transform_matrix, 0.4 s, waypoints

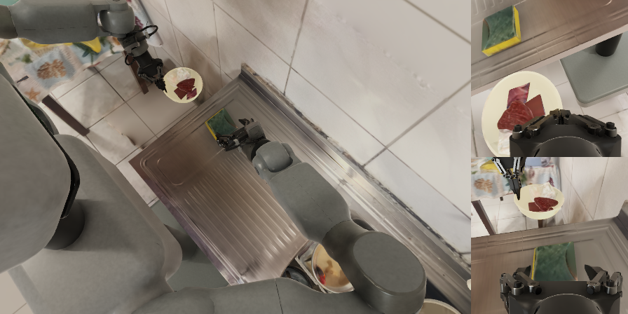R 414 105 60, 11 72 -69, 99 -16 -2, 89. L 351 372 29, 3 -44 -90, -94 30 -18, 3. Camera 160 -210 949, 21 24 -95, 74 -67 0
right matrix: 0.125 0.986 0.108 0.414 0.677 -0.164 0.718 0.105 0.726 -0.017 -0.688 0.060; gripper: 0.089
left matrix: -0.352 -0.935 0.031 0.351 -0.845 0.304 -0.441 0.372 0.403 -0.181 -0.897 0.029; gripper: 0.003

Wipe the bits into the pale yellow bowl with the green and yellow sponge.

right matrix: 0.127 0.986 0.110 0.415 0.679 -0.167 0.715 0.087 0.724 -0.016 -0.690 0.081
left matrix: -0.354 -0.935 0.037 0.352 -0.843 0.302 -0.445 0.370 0.405 -0.188 -0.895 0.053; gripper: 0.000
